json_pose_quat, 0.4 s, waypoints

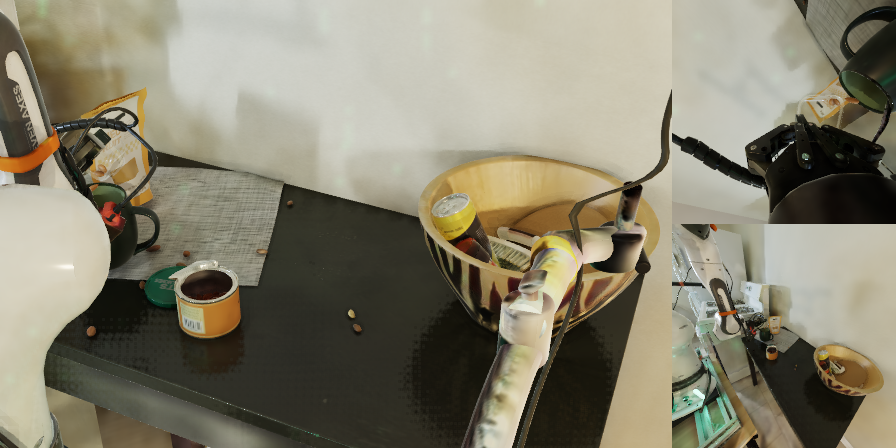R 496 166 212, 100 -3 4, 5 70 -72, 3. Camera -431 -441 761, 81 24 -54, 28 -96 0
{"arm": {"position": [0.496, 0.166, 0.212], "rotation": [0.661, -0.258, 0.641, -0.292], "gripper": 0.003}}

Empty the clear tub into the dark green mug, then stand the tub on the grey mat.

{"arm": {"position": [0.482, 0.163, 0.207], "rotation": [0.697, -0.258, 0.599, -0.299], "gripper": 0.000}}
